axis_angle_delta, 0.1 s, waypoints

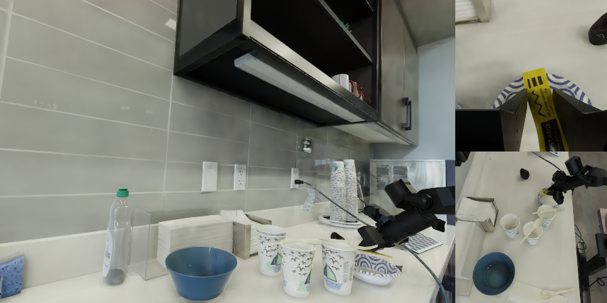R 380 -210 83, 75 -12 -66, -17 -98 -2, 26. Camera 151 564 295, 75 -66 8, -66 -75 6

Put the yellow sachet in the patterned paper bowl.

position: -0.2 0.1 0.0; rotation: 0.29 0.95 -0.08 0.2; gripper: 2.1
